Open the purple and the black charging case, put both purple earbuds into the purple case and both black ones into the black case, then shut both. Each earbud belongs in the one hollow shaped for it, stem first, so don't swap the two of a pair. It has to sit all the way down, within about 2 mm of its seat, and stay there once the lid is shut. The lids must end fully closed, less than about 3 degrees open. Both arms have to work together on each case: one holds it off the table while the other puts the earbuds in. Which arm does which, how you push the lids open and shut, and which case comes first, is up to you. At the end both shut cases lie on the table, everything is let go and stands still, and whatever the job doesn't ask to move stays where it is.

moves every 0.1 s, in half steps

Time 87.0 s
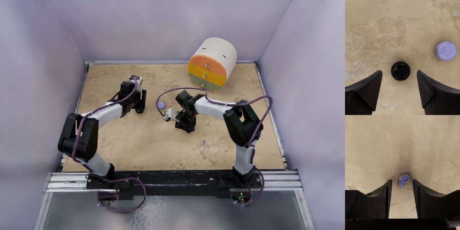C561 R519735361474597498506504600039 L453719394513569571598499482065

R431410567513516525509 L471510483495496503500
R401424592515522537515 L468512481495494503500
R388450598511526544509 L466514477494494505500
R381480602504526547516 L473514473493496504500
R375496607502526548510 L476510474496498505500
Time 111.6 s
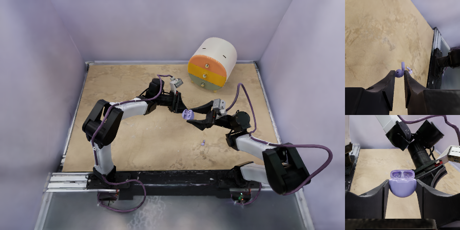C561 R517677349403483518520489597049 L520703373594534509532430436017

R475480439498478510490 L477352498393454506490
R485490463496488506490 L472358485394452508490
R490496476495492503490 L470364473393452510490
R494500485495496503490 L467372458394450512490
R495504489494498501490 L465376450394450512490
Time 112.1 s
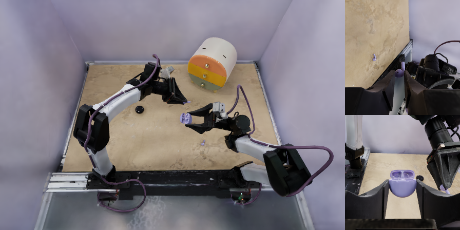C561 R515675344403479511514488598049 L515682371587548510549413500017

R495504491494498501490 L461388437396448516490
R495506491494498501490 L461396428397448519490
R496506493 L460412417400448524490
R498504496 L459424407400448529490
L457436394402448533490
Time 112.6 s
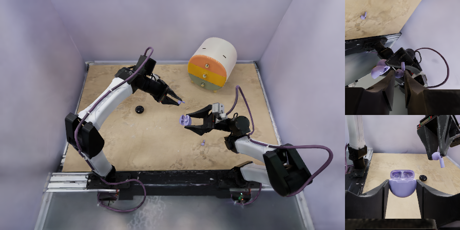C561 R514676343403480510512491599049 L507669360575566502551440562017

R500498504 L454442384402448537490
R500498504 L472466393420456532490
R500498504 L489486409436464529490
R500498504 L506504438459476517490
L517516464477484507490
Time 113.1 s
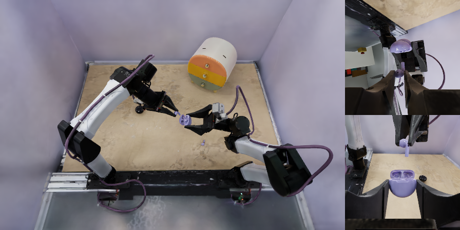C561 R515676343403479510512491599049 L503666345563577488542480589017

L516512483488490502490
L515498494498494496490
L514480502505496493490
L514478502507498492490
L512478498506500490490
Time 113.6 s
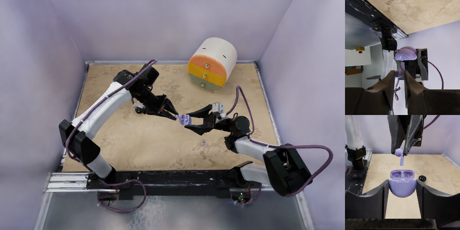C561 R515675343403479511513491599049 L503671343560579485538489592017

L514478497506500490490
L512478496504502491490
L510484497502502495490
L506492499
L504492500
L504492500
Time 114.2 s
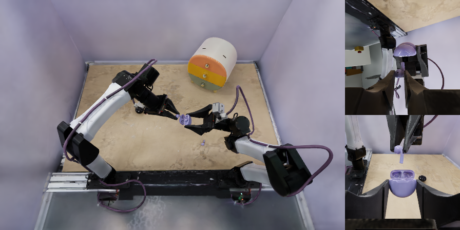C561 R515675343403479511513491599049 L504669342562578487538485591017

L505494502
L504494503
L503498501
hold
L500506500
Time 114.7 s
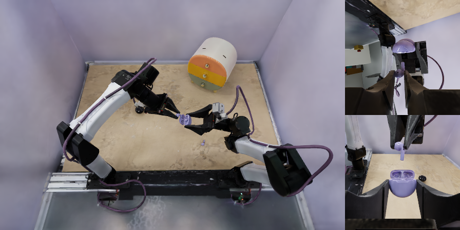C561 R515675343403479511513491599049 L505667343563576487538484591017

L500508500
L500506500
L500506500
L500504500
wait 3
L508508494502498499490
L517514489
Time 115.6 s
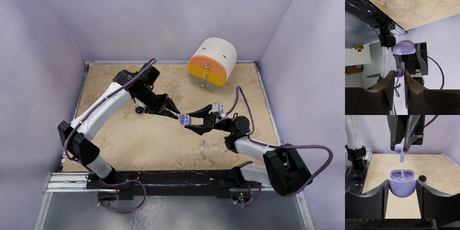C561 R515676343403479511513491599049 L506668342563577486539485591017

L522524491
L522530495
L515526503504494500490
L510520506507494501490
L505514509507494501490
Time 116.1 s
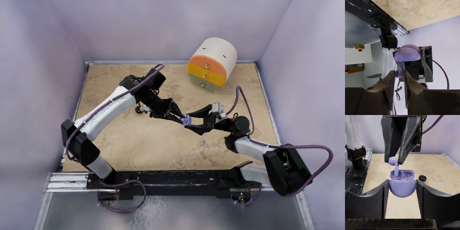C561 R515676343403479511513491599049 L510672340563576484540487591017

L500510509507494501490
L497508508507494501490
L495508507505496502490
L494508505505496502490
L493506504505496502490
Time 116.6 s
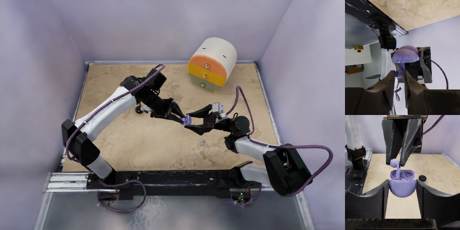C561 R515676343403479511513491599049 L510673340563577485539486591017

L493506504505496502490
L495498503
L497494504
L498494501
L500498500
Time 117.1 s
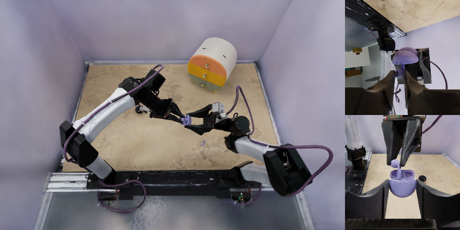C561 R515675343403479511513491599049 L510673341563577488537484591017

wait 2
L502504499
L504508500
L506510499
L506512499
L506508499
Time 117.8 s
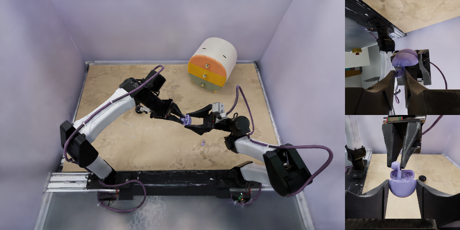C561 R515675343403479511513491599049 L510674341563577488537484591017

L506506499
L504504498
L504504498
L504504498
L502504499
L502504499
L502504499
L502504499
L500504500
L500504500
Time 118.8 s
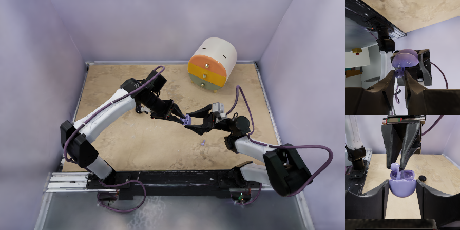C561 R515675343403479511513491599049 L510674341563577488537483591017

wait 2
L505500502
L510498502
L513498503
L515496503
L515496508
L517494507
L518494509
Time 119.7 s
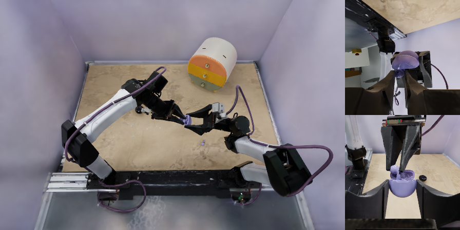C561 R514676343403479511513491599049 L511675341562578488537485592017

L516494510
L514494506
L513496507
L513496507
L513496507
L513496507
L513496507
L500500500500500500490
L500500500
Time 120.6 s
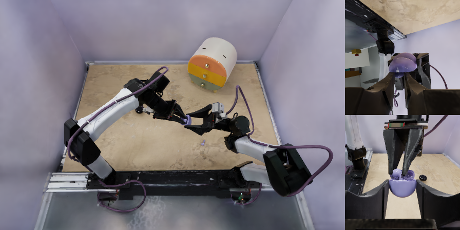C561 R514676343403480511513492599049 L512676341561578488537485592017

L496494497
L496494497
L496494497502500499514
L495494496502500499506
L495494496502500499505
L495496496
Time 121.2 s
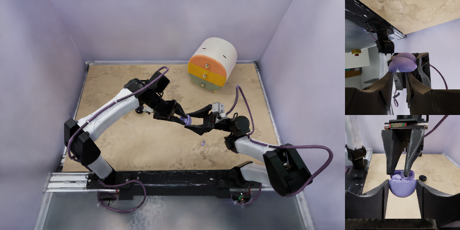C561 R514676343403479511513491599049 L513676341562578488537485591023

L491492496
L487488497
L472464503
L454440508
L465450475520522508500
L479476441540544516500
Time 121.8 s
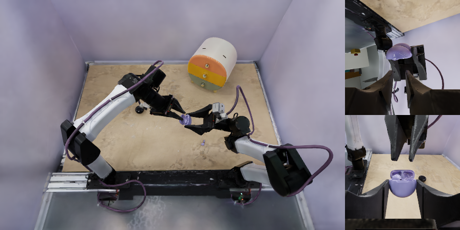C561 R515675343403479511513491599049 L510670342561578491539480590023

R503502519497504499490 L508534397556566525500
R506500537497510499490 L528568375568578528500
R515500569495518498490 L534588388581578526504
R524504594491524500490 L536600409588574522500
R535510612488530499490 L547600451597568518506
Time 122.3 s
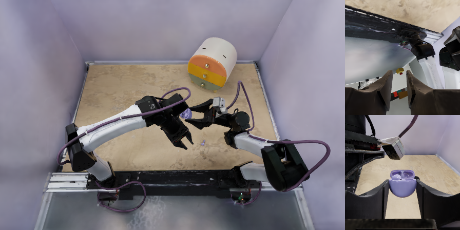C561 R516674352404478517520491598049 L517683315545589495580463547026

R539514615488530499490 L557596480603562512500
R542510609489530501490 L570594527611552515505
R547510604491530500490 L581602562616544519500
R551514604489530501490 L589612607617528530506
R556518604489528501490 L585616639619518535500
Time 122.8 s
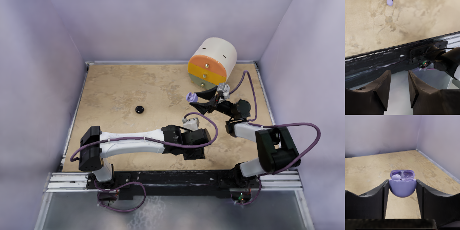C561 R523674372409479536537495593049 L531702313540586532592461492033

R561524601487528500490 L573608658620506541506
R565526599487528500490 L566590666622500545500
R561524583489524501490 L549574639602496537500
R553524572489520501490 L537558607581496526500
R542526550489516501490 L518534570556496512500
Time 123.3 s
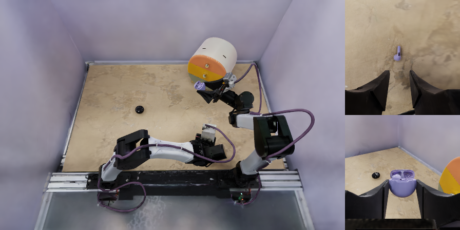C561 R533676388416479550551498586049 L540726334523565572597494475037

R532522535491512500490 L511516548538494503500
R522516520493508499490 L500508531526494502500
R514516515493504499490 L493510522518496504500
R513518511493502499490 L489512517514496509500
R512520510491502500490 L485512514512496510500
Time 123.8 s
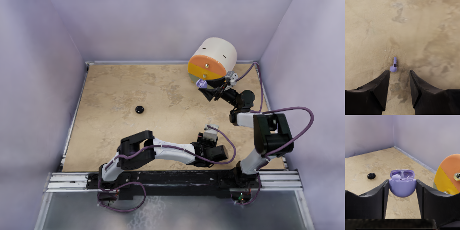C561 R535676391417479552554498584049 L543726337524558578597493475037

R512520510491502500490 L484512513512496510500
R511518508493502499490 L484512513512496510500
R510516506493502499490 L486512512509496509500
R505512502 L488510506505498506500
R502506499 L491504505
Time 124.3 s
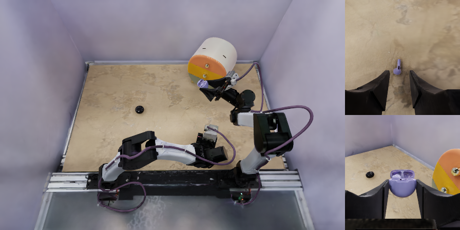C561 R537678392418481554555501583049 L541728339521555581597498476037

L495500503
hold
L503496501
L502496499
L502496499
hold
hold
L502496499
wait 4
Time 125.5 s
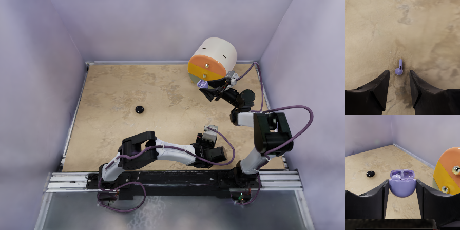C561 R537678392418481554555501583049 L541728339521555581597499476037

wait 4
L501506502
L500516504
L501524506500502500496
L499534507
L498538505
L499538507
L499534507
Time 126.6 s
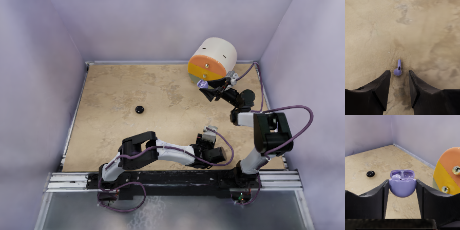C561 R537678392418481554555501584049 L541729339523553581597497475034

L496532506
L494532505498502505500
L492532506498502505500
L493530504498502505500
L496518502
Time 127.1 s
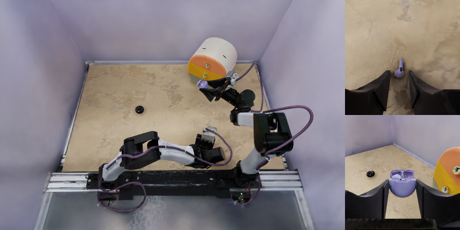C561 R537678392418481554555501584049 L541733340522554581597498475034

L502504499
L504496498
L502496499
L500496500
hold
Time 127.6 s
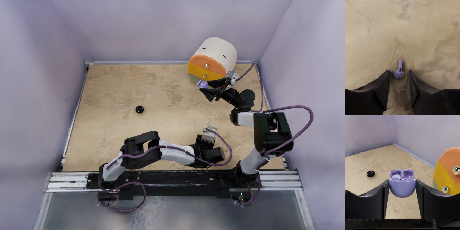C561 R537678392418481554555501584049 L541734340522554581597499474034

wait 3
L500496500
L500496500
L502496499
L502496499
L500496500
L502496499
L500496500
L500496500
L502496499
L500496500
L500496500
L499500503
L500504504
L499506503
L499508503
L499510503
L500512504
L500512504
L500512504
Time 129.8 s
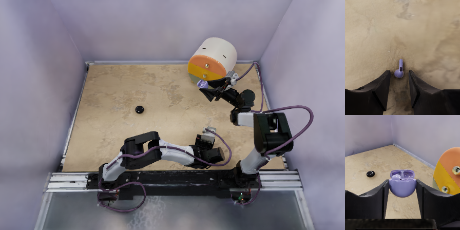C561 R537678392418481554555501584049 L541735340523554581597498474034

L499512503
L499510503
L497512504499500503466
L497510504499500503466
L497510504499500503479
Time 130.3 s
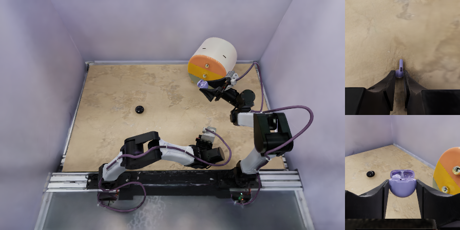C561 R537678392418481554555501584049 L541735340523554581597498474015

L499510503499500503486
L499510503499500503486
L500510500498500501486
L500510500
L500508500
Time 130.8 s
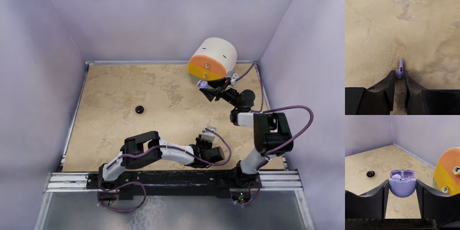C561 R537678392418481554555501584049 L541735341523554581597498474015

L499508498
L500500500500500500490
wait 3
L500470500
L502442499
R483504484496492502490 L507394478496516509490
R466506468495484503490 L515348459490530516490
R440510436488470504490 L519308432486550521490
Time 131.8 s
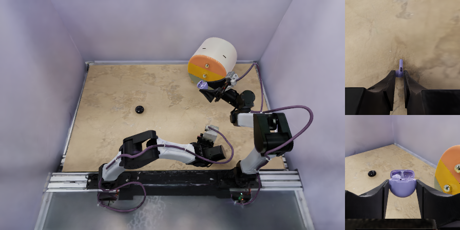C561 R536679391417482553554504584049 L541729339523559577595505468015

R418512412485458506490 L518284412484562522490
R405510389483450506490 L495294390482574527490
R405510380483446506490 L473316381484580535490
R416506377484448504490 L444336383486582539490
R423500373488450502490 L427342389488584538490
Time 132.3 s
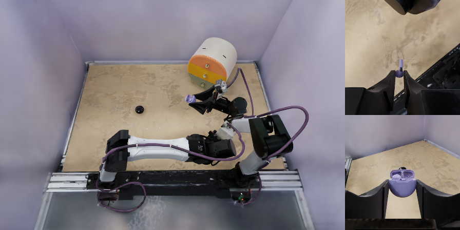C561 R520682372406483530528515595049 L543697322542571557573512432015

R434488368496454500490 L406340396490586532490
R440478367504456500490 L393336402491586530490
R452468367518462500490 L376338416493588526490
R459462373528468501490 L364344428497592524490
R472466389530476502490 L347364457504596525490
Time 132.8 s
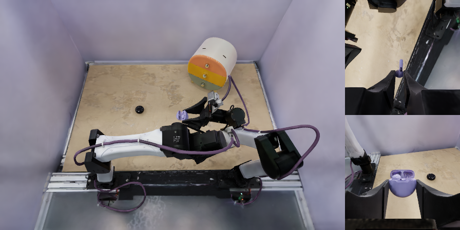C561 R511674346402480505503506600049 L528671308551581530529516406015

R479474407528482501490 L337376481511598526490
R485494440520488499490 L352404531521588523490
R487508462512492496490 L370428576529578521490
R487518484502496495490 L392456614535566520490
R490524494496498493490 L409472630540562520490
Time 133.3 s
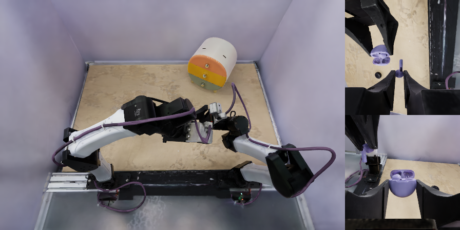C561 R510669335403477495497491600049 L506659322547586519486529405015

R490522498495498494490 L444492605534554514490
R491520500495498494490 L472508577528548510490
R489520501495498496490 L499516532517538502490
R489518501495498496490 L522510509512528494490
R491516500495498496490 L521494498507516487490
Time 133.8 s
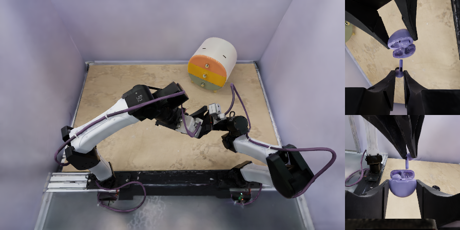C561 R509670334403478494496491600049 L501665336540590520464535414015

R494516505495500496490 L513480495506510486490
R496512506 L510470493505506484490
R497506504 L507470492503506485490
L502472490503504487490
L501474488503504487490
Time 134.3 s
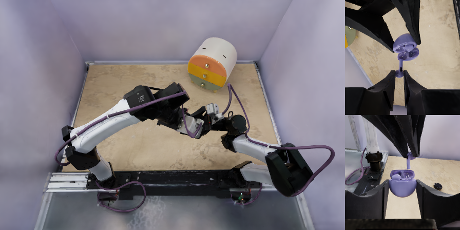C561 R509672335402480494495493600049 L503665337542588520463537415015

L499474489503504489490
L497480490502502490490
L499490494
hold
L504510500
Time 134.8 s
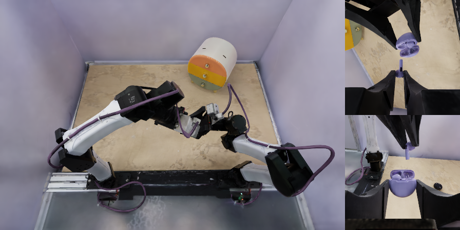C561 R509672335402480494495493600049 L502661336548585521464541416015

L503510501
L503508501
L503506501
L503506501
L503506501
L503506501
L503504501
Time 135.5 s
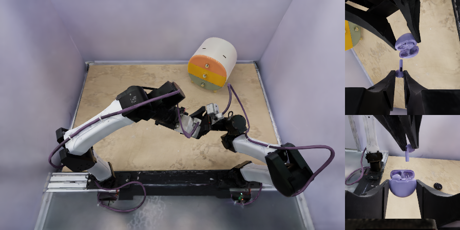C561 R509672335402480494495493600049 L502662336547586521464540416015

hold
hold
hold
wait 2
L506508499506502508490
L513520495511502517490
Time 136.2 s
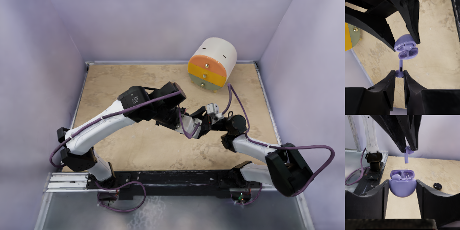C561 R509672335402480494496493600049 L503663335546586521462540416015

L518526500511502517490
L515528508508498512490
L506518517507494505490
L502510517507494501490
L500508513504496500490
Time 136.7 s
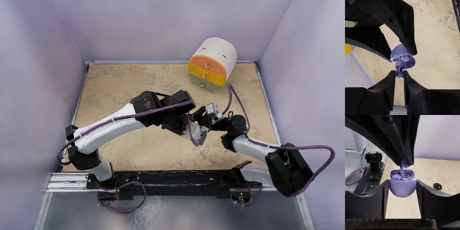C561 R509672335402479494496493600049 L507667334541588522458540419015

L499504512
L497502511
L496500509
L496500509
L496500509
L496500509
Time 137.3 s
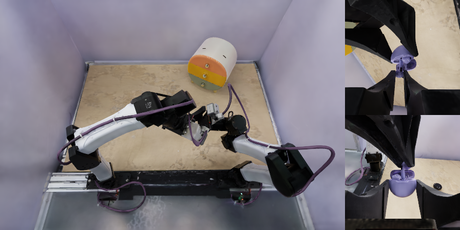C561 R509672335402479494496493600049 L507668334542588522458540419015

L495500507
L496500506
L496500505
hold
hold
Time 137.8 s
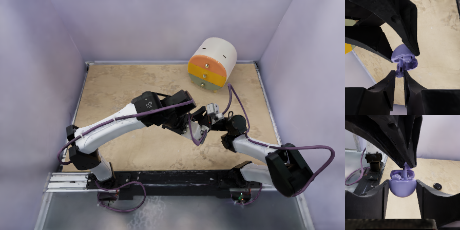C561 R509672335402479494496493600049 L507668335541588523459541419015

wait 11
L501496502
L500494504
L501500506
L503504505
L505506502
L507508501
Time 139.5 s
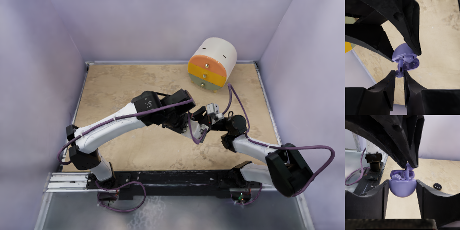C561 R509672335402479494496493600049 L506669336541588524460541418015

L507504501
L504502500
L504502500
L504502500
L504502500
L504502500
L502502499
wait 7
L507500501
L512498501
L513496500
L518496500
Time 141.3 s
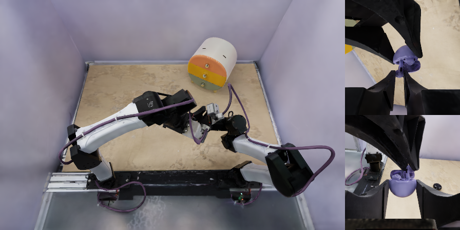C561 R509672335402479494496493600049 L507669337541588524459541418015

L517494498
L513496495
L511498495
L511500495
L511500495
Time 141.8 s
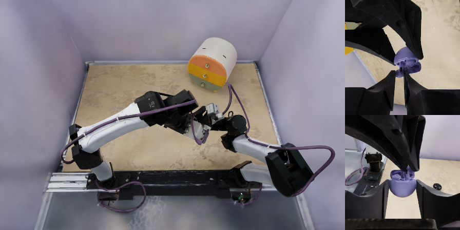C561 R509672335402479494496493600049 L508669337540588524459541419015

L512502496
L510502497
L510502497
L510502497
L510502497
L508502498
L509502500
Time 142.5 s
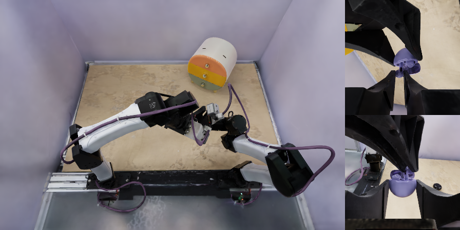C561 R509672335402479494496493600049 L509669336540588525459542419015

L508502498
L506502499
L500500500500500500490
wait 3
L499498498
L497496499499502498490
L499494498
L502494495
L504496494
L505496493
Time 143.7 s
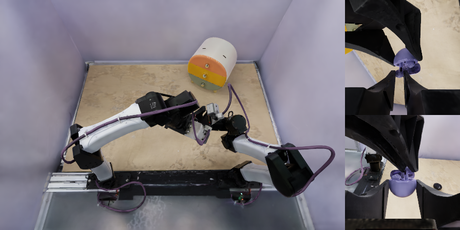C561 R509672335402479494496493600049 L509669336540588525459541418015

L505498493
L505500493
L505502493
L506504495
L503504496
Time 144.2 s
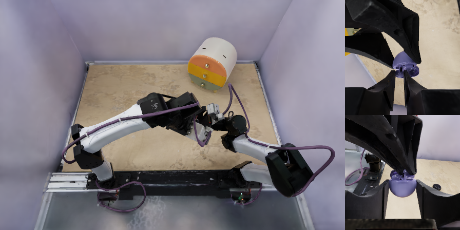C561 R509671335402479494496492600049 L510670335540588524459541419015

hold
R498506501 L497498499
R498506501 L496498497
R498506501 L496498497
R498506501 L495498498
R500506500 L496498497
R500506500 L496498497
R498506501 L495498498
R500504500 L495498498
R500504500 L496496497
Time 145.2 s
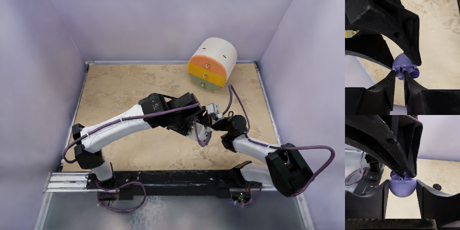C561 R509671335402479494496492600049 L510670335540588524459541419015

L496494497
L496494497
L496494497
L496494497
L496494497
L496494497
L497496499
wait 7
L498500501500500500514
